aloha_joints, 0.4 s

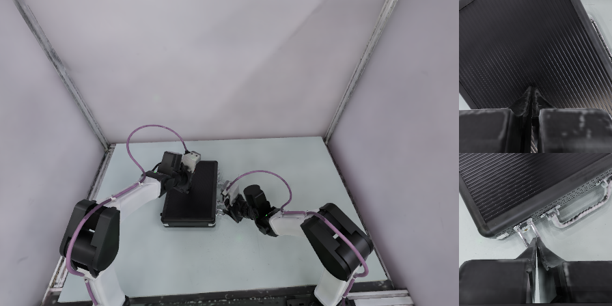R joints 33 102 44 27 -21 -11, 336 -21 53, 47 74 -48, 84 -54 -2, 0. L joints -20 109 75 -16 8 10, 440 123 84, 56 -36 -75, -54 -84 -1, 0. Camera -79 -14 869, 66 -3 -75, -5 -100 0
[-0.356, 1.899, 1.313, -0.272, 0.132, 0.172, 0.00, 0.579, 1.782, 0.762, 0.467, -0.374, -0.200, 0.00]

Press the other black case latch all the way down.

[-0.356, 1.908, 1.317, -0.299, 0.127, 0.177, 0.00, 0.606, 1.868, 0.782, 0.548, -0.348, -0.190, 0.00]
